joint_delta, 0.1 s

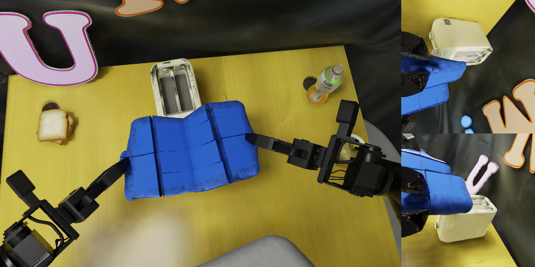R joints 8 -41 -9 -128 -128 49 -38, 390 -117 276, 50 70 -50, 6 -60 -79, 21. L joints 36 39 30 -136 119 44 19, 363 184 276, 67 -64 -38, -5 -54 84, 16. Camera 186 26 1018, 29 -3 -96, -11 -99 0

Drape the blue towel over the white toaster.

R459498528531502500503479 L467520475524507490506484
